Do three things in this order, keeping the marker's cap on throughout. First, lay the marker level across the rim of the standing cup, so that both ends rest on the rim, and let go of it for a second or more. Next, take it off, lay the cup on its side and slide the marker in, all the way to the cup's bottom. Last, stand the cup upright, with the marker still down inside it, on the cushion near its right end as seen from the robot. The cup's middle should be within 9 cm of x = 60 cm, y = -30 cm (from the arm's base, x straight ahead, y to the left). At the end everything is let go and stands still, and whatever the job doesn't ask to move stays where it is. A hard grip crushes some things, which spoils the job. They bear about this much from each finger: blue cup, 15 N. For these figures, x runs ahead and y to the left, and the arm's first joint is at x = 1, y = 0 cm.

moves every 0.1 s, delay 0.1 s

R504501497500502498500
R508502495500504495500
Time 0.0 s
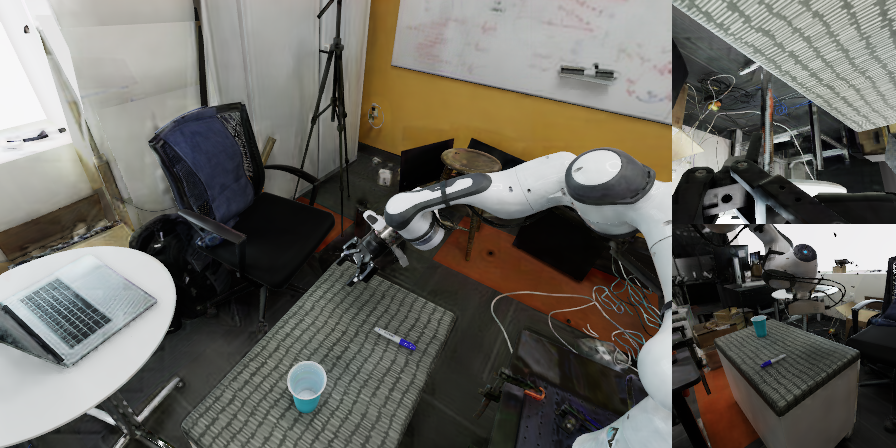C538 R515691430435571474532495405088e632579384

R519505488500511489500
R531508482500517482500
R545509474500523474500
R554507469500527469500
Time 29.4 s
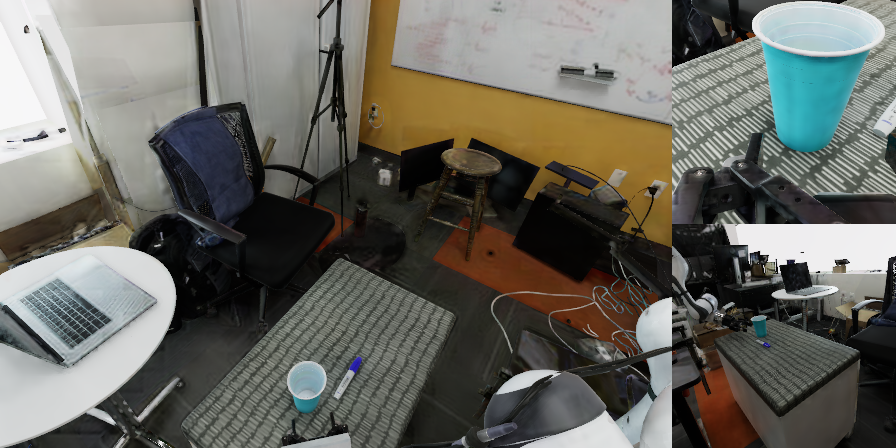C538 R499721345482539590598500520088e563590274

hold
hold
R501499502
R501499501
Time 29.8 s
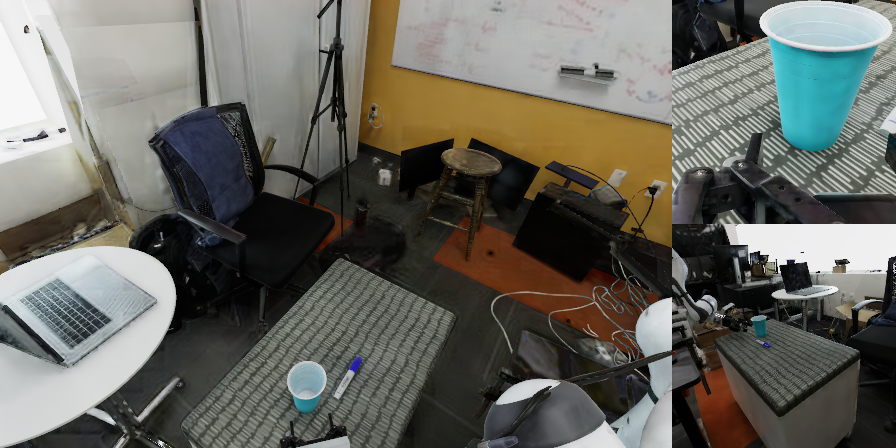C538 R498722345480537591598500521088e563592273

hold
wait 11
R501500502
R500501505
R497502514
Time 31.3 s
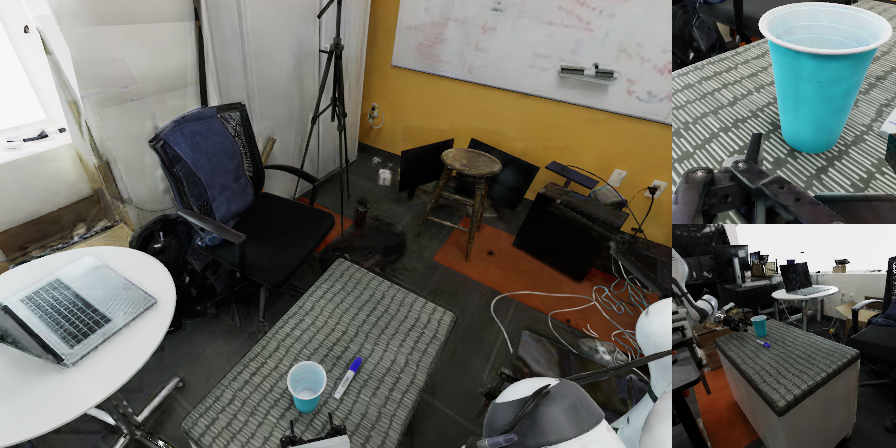C538 R498722345481537591598500521088e563592273

R495504521
R492506529
R489507534
R487507533
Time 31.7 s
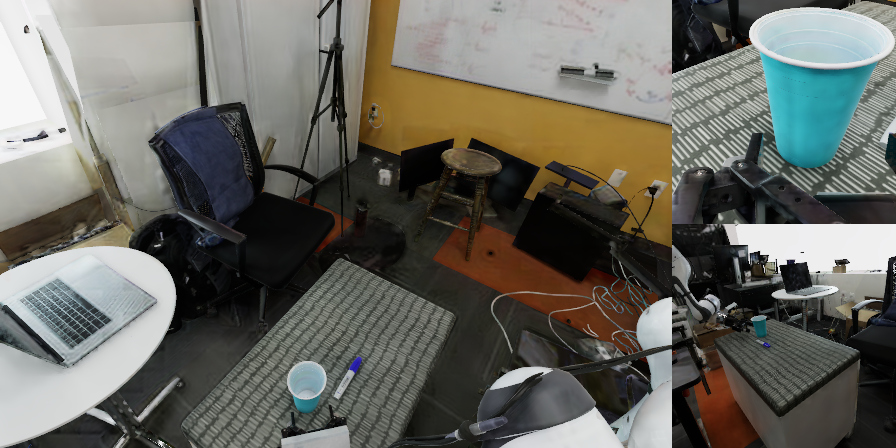C538 R498722351482537591598500519088e562592276

R486508531
R487510524
R488511518
R489510512
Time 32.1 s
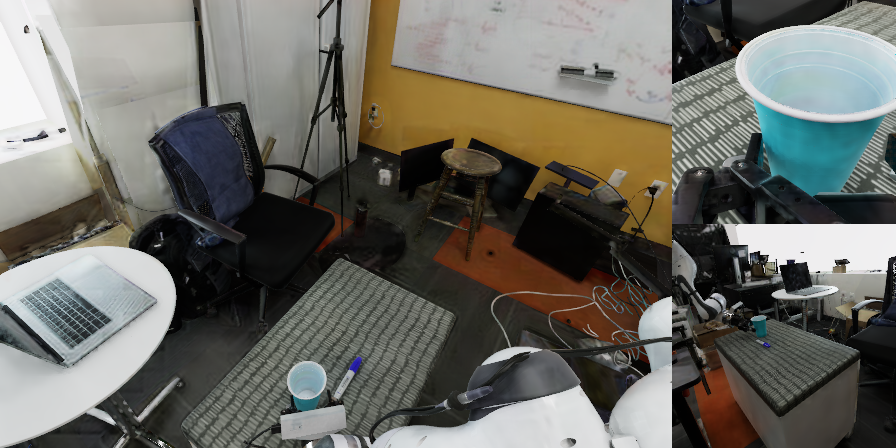C538 R497722360483539591598500518088e560592281

R490510508502497500500
R490508505502497500500
R491508504501497500500
R491507503
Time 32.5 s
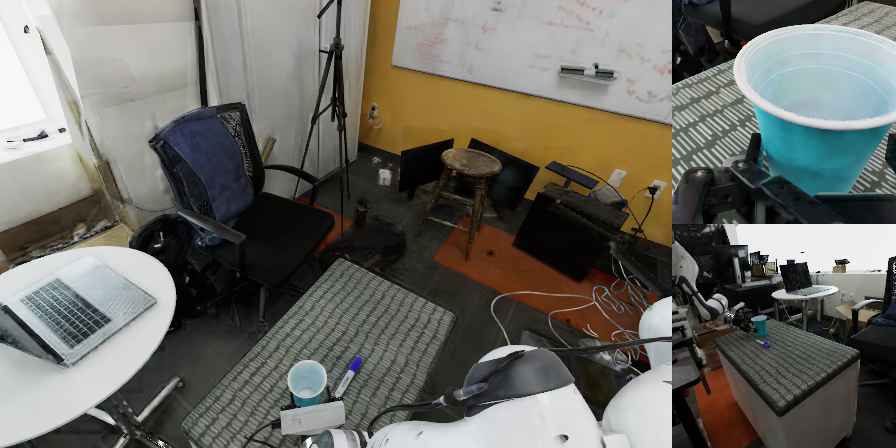C538 R496723362483538591598500518088e560594283

R491507503
R491506503
R491506503
R493506503
R495505501
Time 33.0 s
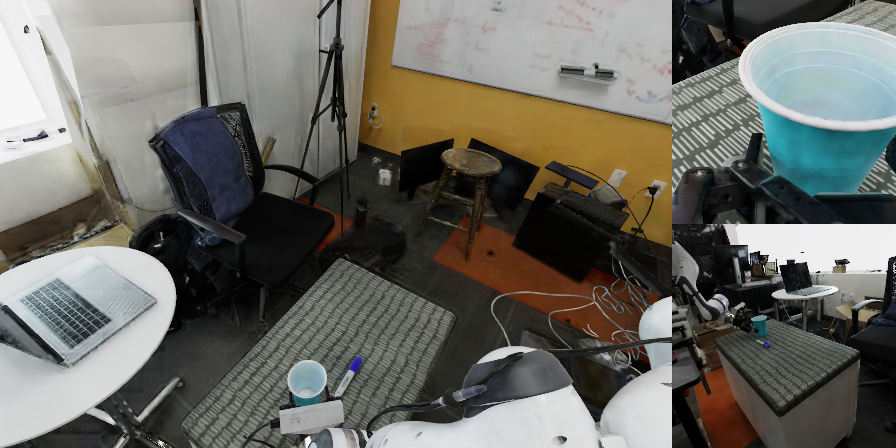C538 R495724362482539591598501519088e560595283

R497503499
R498500498
R499498498
R500497499
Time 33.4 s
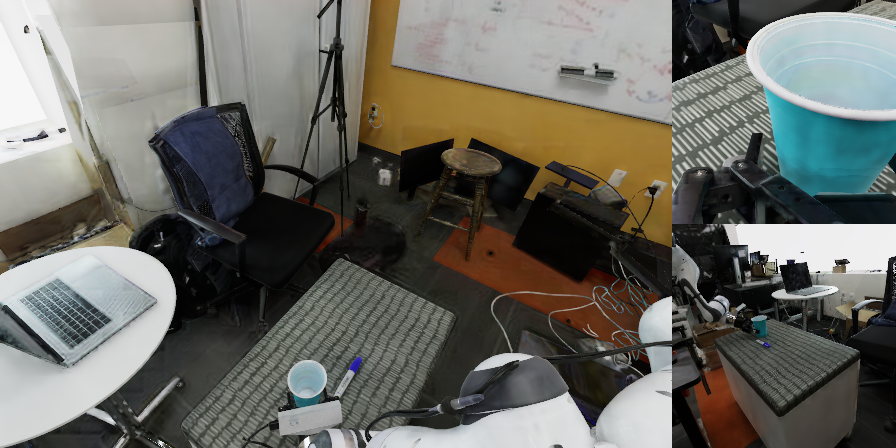C538 R494725362481538591598500521088e560597282

R502497500
R503498501
R503499501
R503499500
R503499500
R503499500
R503499500
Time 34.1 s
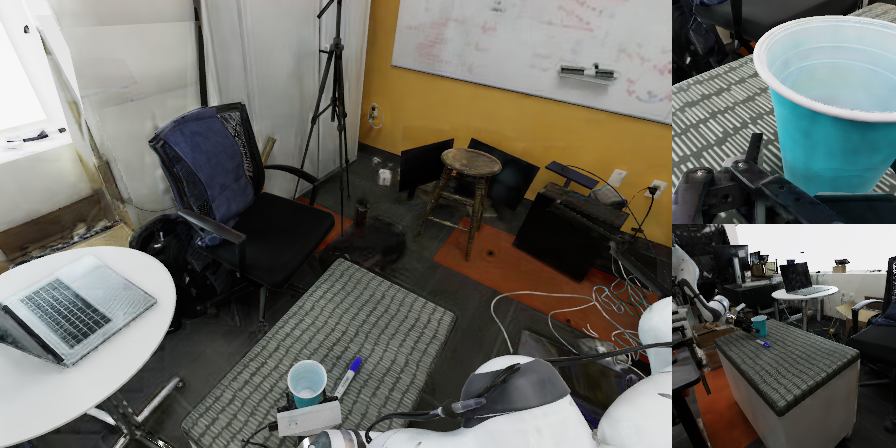C538 R494725362480537591598500521088e560597282

R503499500
R502499500
R502499500
R502499500
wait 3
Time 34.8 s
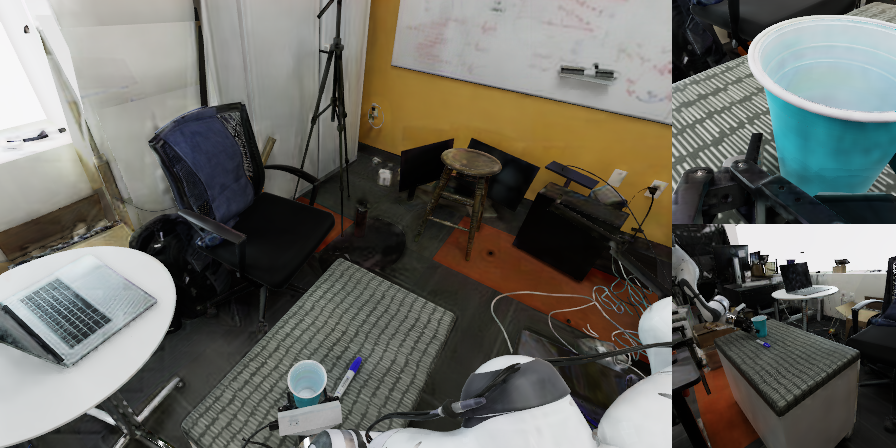C538 R494725363481537591598500521088e560597282

hold
hold
hold
hold
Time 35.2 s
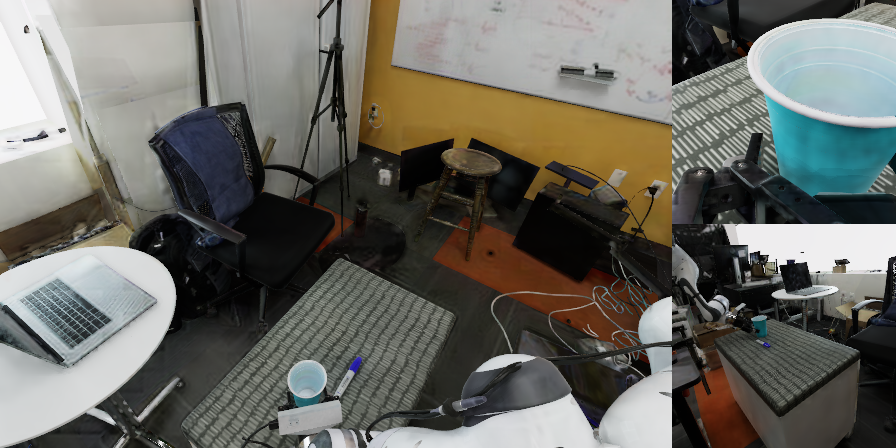C538 R494724363481538591598500520088e560597282

hold
R500501499500500500486
R500501499500500500486
R500501499500500500489
R499500500
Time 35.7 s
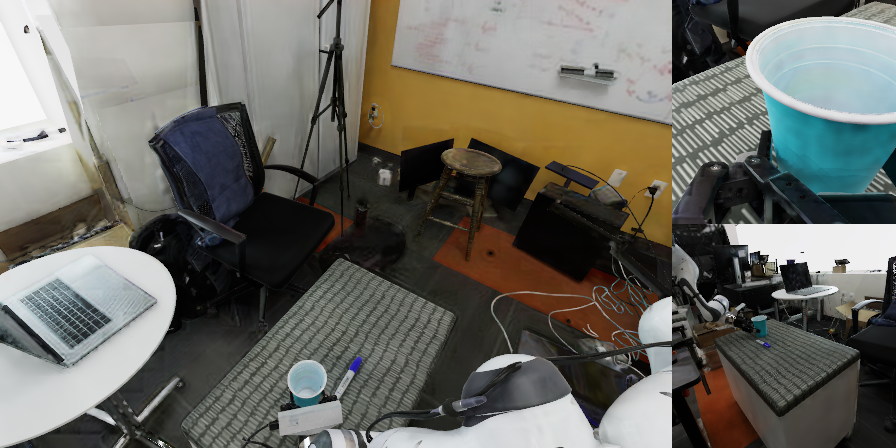C538 R494724362481538591598500520074e560597282

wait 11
R499497500
R500494500
R500489499498502500500
R502484497495503499500
R505482493487508498500
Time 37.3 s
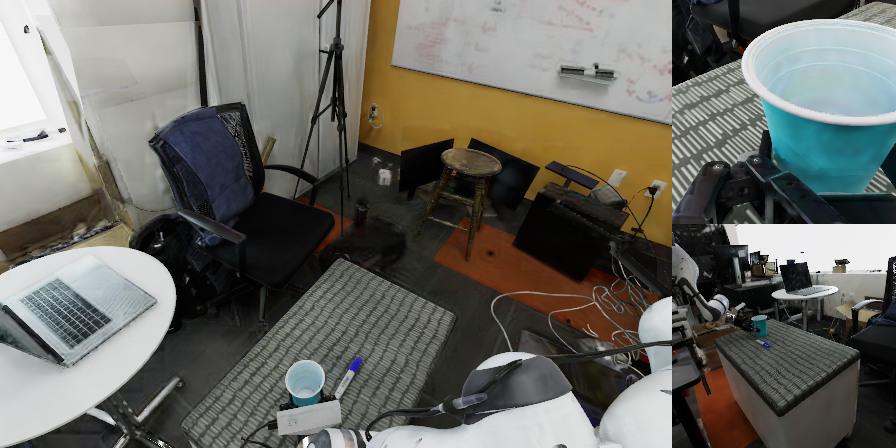C538 R493723362481538590598500520075e560595283

R509482489479512497500
R511486483470515497500
R513488480465518498500
R515493478462518500500
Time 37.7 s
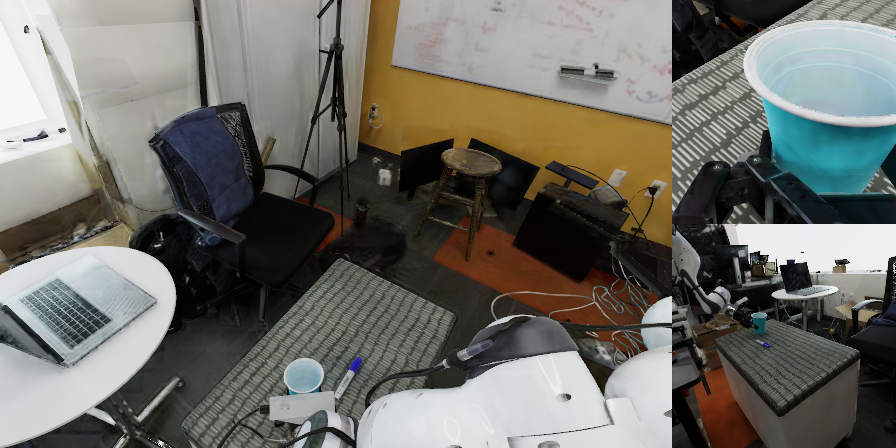C538 R493719358493558581600502507075e559583292

R516497476461518502500
R517502474461518505500
R518507473461518508500
R519510471462518509500
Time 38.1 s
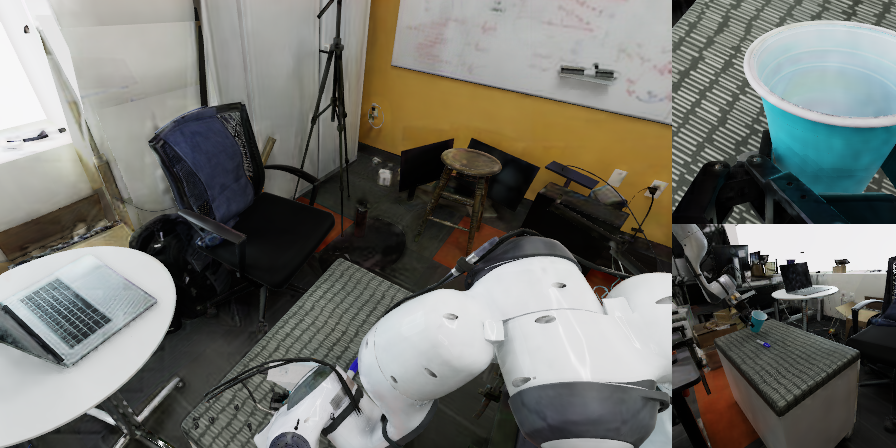C538 R494718354502581558599505490075e561571307

R519511471462519510500
R518511470462519510500
R517511470462519510500
R516511471464518510500
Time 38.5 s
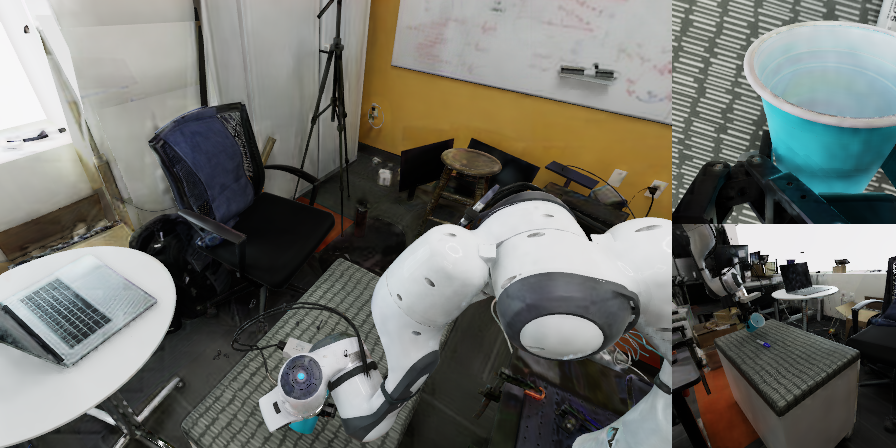C538 R496720347501597523595507469075e566566326

R515512472465517510500
R514516474471515508500
R512522476476512507500
R509528479484508504500
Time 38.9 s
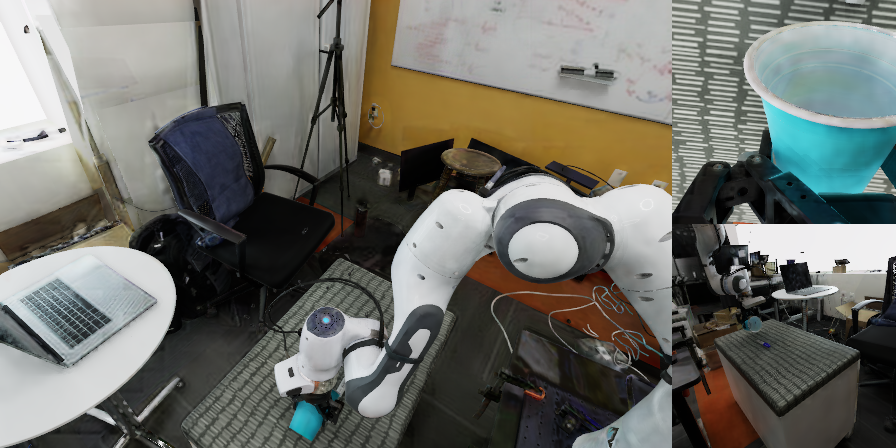C538 R498719342492599492588503453075e574567346

R507531480489505503500
R505529481494503501500
R503526484496503500500
R502521488498502500500
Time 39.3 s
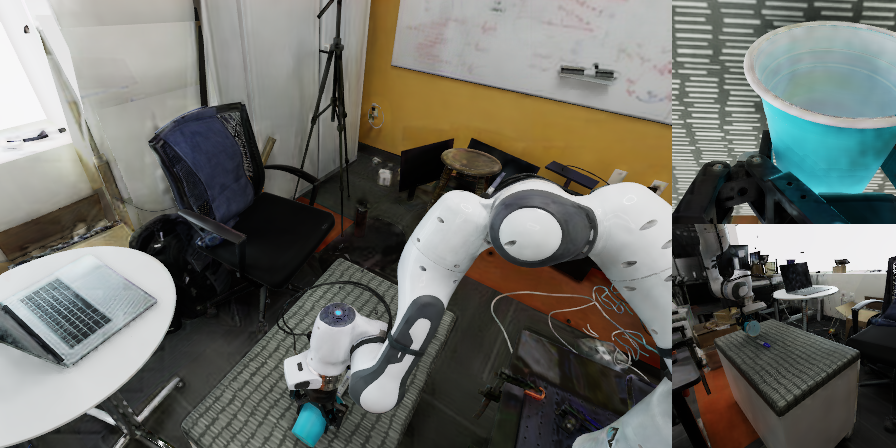C538 R500724339489598482586500449075e578571354

R502519491
R503517492
R503517492
R504518492
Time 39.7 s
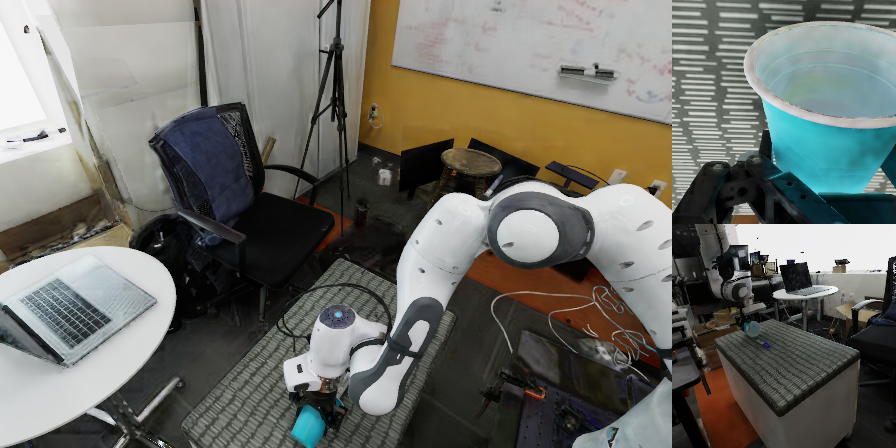C538 R500724339488598482586501448075e577572354

R504518492
R504517493
R503513497
R501507501
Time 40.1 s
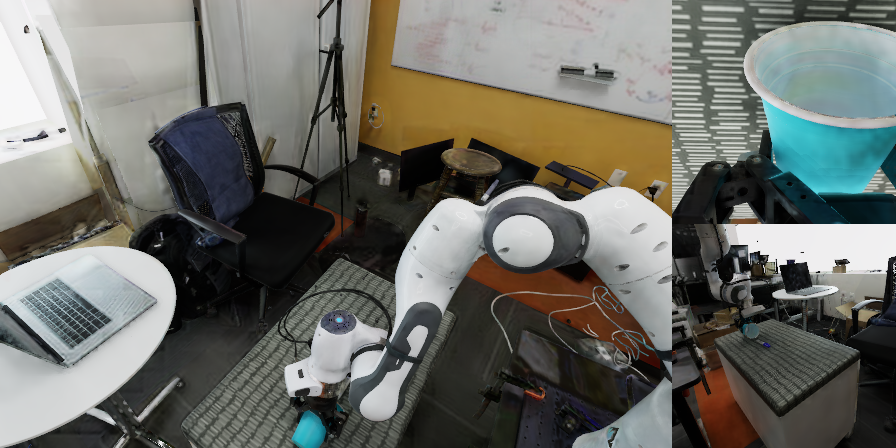C538 R501728336488597480585499447075e576574354

R500502503
R499498503
R500497502
R501497501
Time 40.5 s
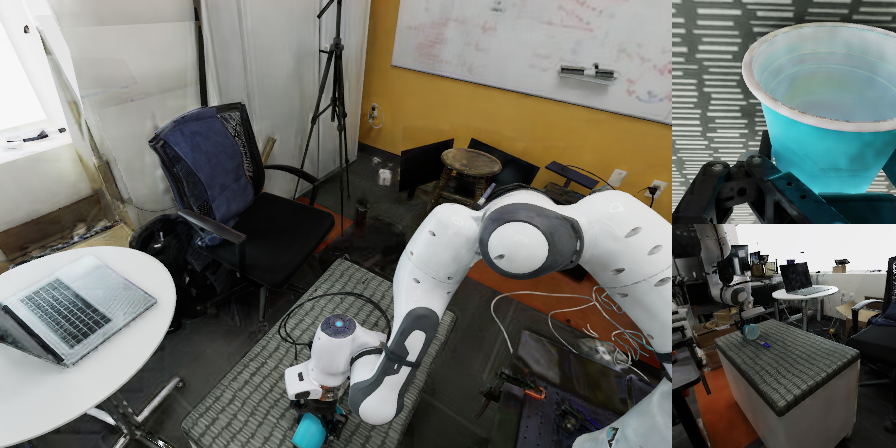C538 R500729337488597481585500447075e576576353

R502498500
R502498500
R502498500
R502498500
R502498500
R502498500
R502498500
R502498500
R502498500
R502498500
R503498500
R503498499
R502499500
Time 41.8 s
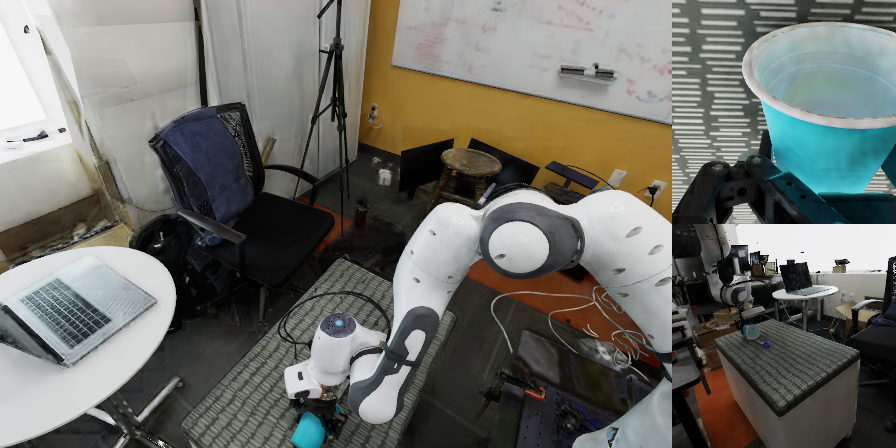C538 R500728337488597481585500447075e576575353

hold
hold
hold
hold
R501500500499500500513
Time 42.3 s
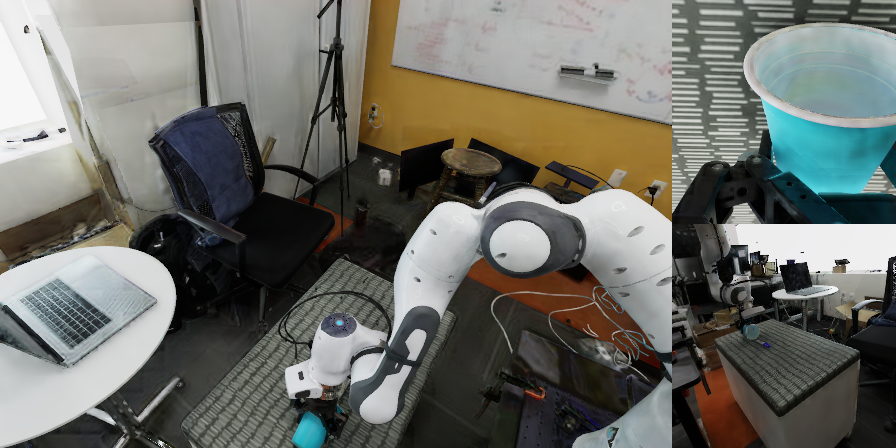C538 R500728337488597481585500447075e576575353

R501500500499500500513
R500500500499500500511
R500500499
hold
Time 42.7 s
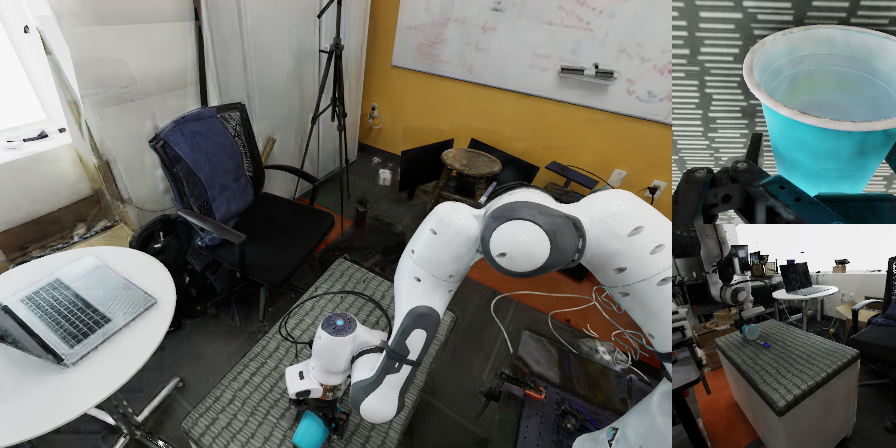C538 R501728337488597481585500447088e576575353

R499500498
R499500498
R499500498
R499500498
hold
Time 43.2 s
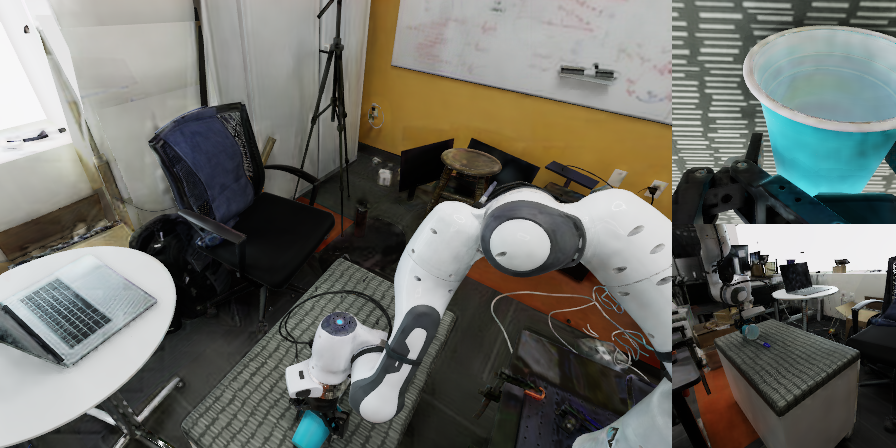C538 R501728337488597481585500447088e576575353

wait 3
R500500500
R500498500
R500494501
R501489502
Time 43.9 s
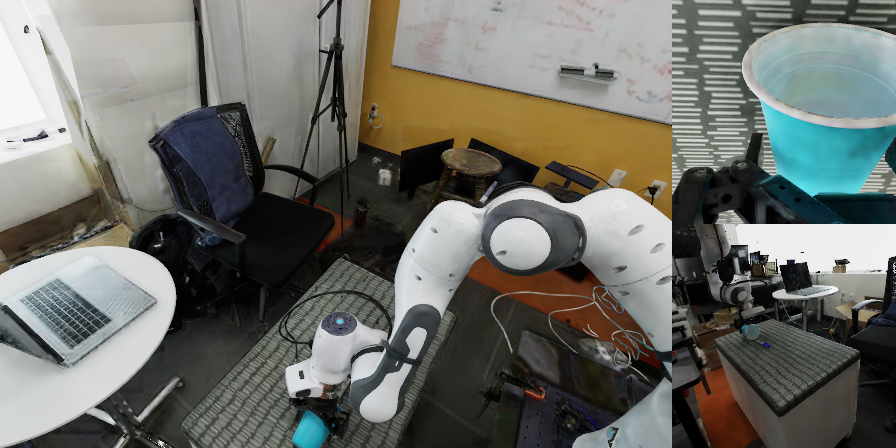C538 R501728337488597480585500447088e576575354

R502483504
R504478506
R507470509
R509465512
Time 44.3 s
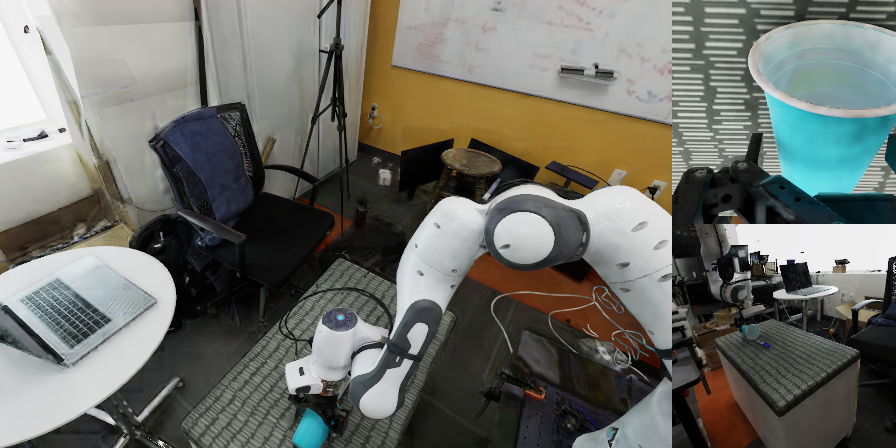C538 R500724338487597479585500447088e579572355

R517463523498500501500
R525462533495500502500
R536472549492500505500
R544481562490500506500
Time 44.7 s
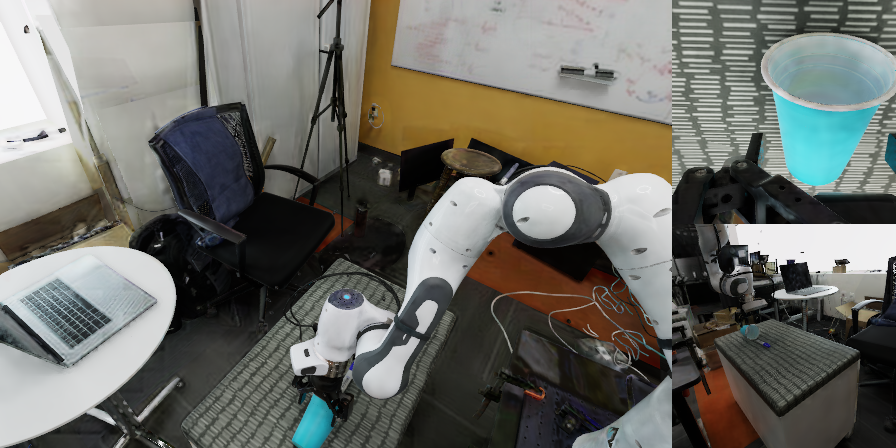C538 R503716344486596476585499447088e586567360

R548496568488500507500
R547507568488500508500
R541518564487500509500
R535526561487501509500
